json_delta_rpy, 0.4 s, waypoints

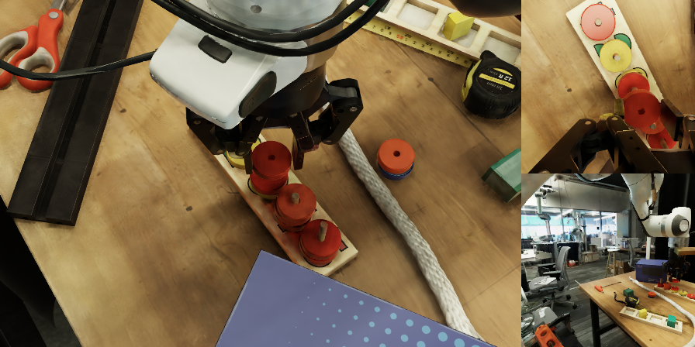R 718 -53 77, 0 0 -100, -81 58 0, 36. Camera 911 149 571, -31 -35 -88, -75 66 0

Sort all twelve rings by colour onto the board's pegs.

{"arm": {"position": {"x": 7.4, "y": 60.0, "z": 26.7}, "rotation": {"roll": -0.2, "pitch": -0.1, "yaw": -0.1}, "grip": 0.00}}
